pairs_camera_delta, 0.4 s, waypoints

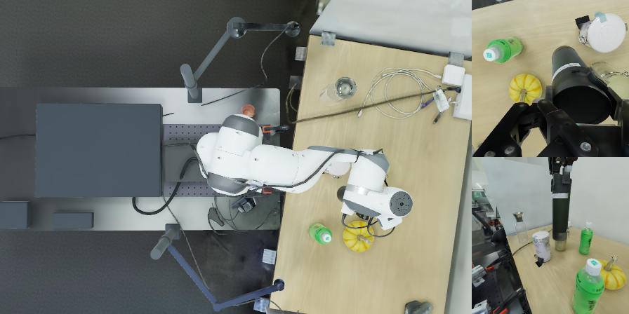R 433 139 1638, -6 3 100, 35 -93 5, 63. Camera 2013, 3 -1 -100

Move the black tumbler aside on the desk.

position x=-77 y=+28 z=+116 rotation rx=+0.1 ry=+1.9 rz=-0.8 grip=-40
